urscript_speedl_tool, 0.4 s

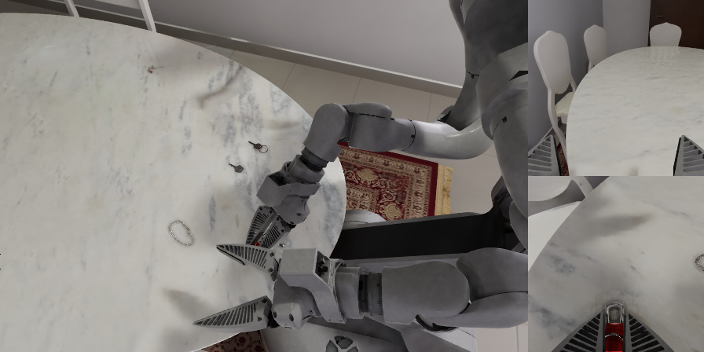R -23 763 375, -48 77 -41, -64 1 77, 19. L -84 590 227, -92 34 18, 19 0 98, 119. Camera 790, 0 79 61, 100 0 0

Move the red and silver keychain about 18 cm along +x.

speedl(in_tool([0.034, 0.011, 0.035, 0.00, 0.00, 0.00]), a=5) # right
rq_move(255) # right
speedl(in_tool([0.000, 0.000, 0.000, 0.00, 0.00, 0.00]), a=5) # left
rq_move(3) # left
